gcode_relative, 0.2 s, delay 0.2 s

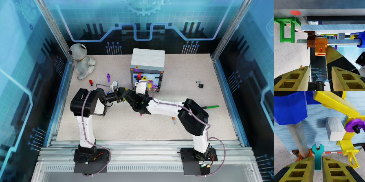R 369 14 136, 89 -13 -44, -14 -99 2, 8. L 354 95 115, 30 -95 0, 0 0 100, 30. Camera -151 34 984, 51 1 -86, 0 -100 -1

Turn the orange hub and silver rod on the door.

T1 G91 G1 X-10.5 Y-7.7 Z2.5 A0.0 B0.0 C0.2 S0.0
T2 G91 G1 X0.0 Y0.0 Z0.0 A0.0 B0.0 C0.0 S29.9
